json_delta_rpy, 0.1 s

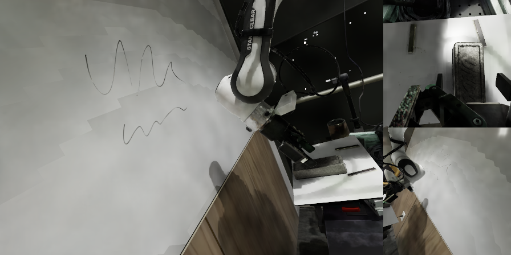R 327 49 103, -51 -2 -86, -3 100 0, 80. Camera 247 609 428, 60 -78 -18, -76 -49 -43

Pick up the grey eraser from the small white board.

{"arm": {"position": {"x": -0.1, "y": -0.2, "z": -1.7}, "grip": 0.92}}
